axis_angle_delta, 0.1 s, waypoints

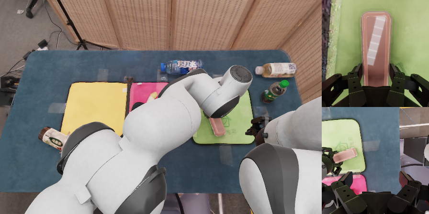R 332 -256 303, 1 1 -100, -100 3 -1, 85. L 534 -233 25, -4 -2 -100, 31 -95 0, 49. Camera 233 -11 840, 36 3 -93, 8 -100 0

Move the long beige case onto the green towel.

left position: 1.2 -0.1 -1.2; rotation: 0.30 -0.88 0.36 2.7; gripper: 0.9
